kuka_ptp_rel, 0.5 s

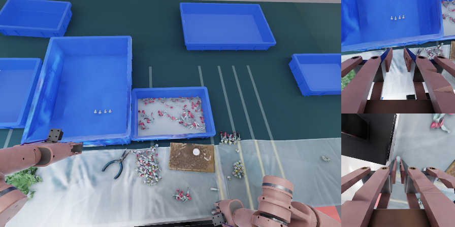R joints -35 90 48 -78 43 109 -41, 330 -108 34, 2 2 -100, 97 26 2, 8. L joints -136 -81 107 -101 -22 117 -35, 555 364 190, 37 -3 -93, -9 -100 0, 25. Camera 388 105 755, 43 -8 -90, -6 -100 6

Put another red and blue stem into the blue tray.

R: PTP_REL {A1 -3.00, A2 -8.20, A3 15.26, A4 -13.41, A5 1.70, A6 -1.70, A7 21.49}
R: GRIP(0.0)
L: GRIP(26.2)
